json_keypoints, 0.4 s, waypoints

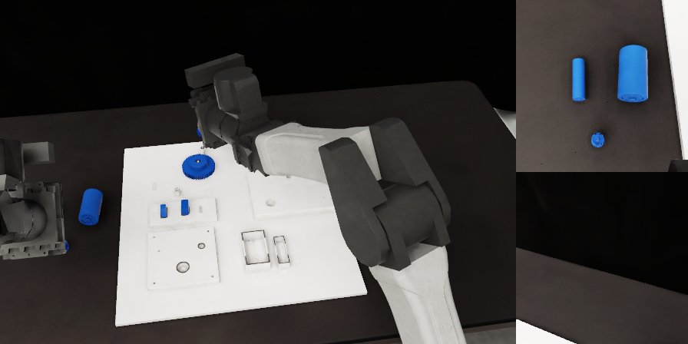R 599 -14 95, 87 35 -33, 37 -93 0, 13. L 383 242 72, 64 -2 -77, -3 -100 0, 33. Camera -121 10 706, 69 -12 -71, -16 -99 0
{"right": {"points": [493.9, -56.4, 135.0, 592.8, 0.7, 94.8, 605.0, -29.6, 94.8]}, "left": {"points": [306.1, 244.1, 164.8, 381.9, 215.9, 72.4, 383.3, 268.4, 72.5]}}

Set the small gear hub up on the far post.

{"right": {"points": [506.5, -54.8, 110.0, 605.0, -4.9, 62.0, 612.4, -23.5, 62.0]}, "left": {"points": [305.2, 243.7, 164.1, 382.1, 215.7, 72.4, 383.3, 268.6, 72.5]}}
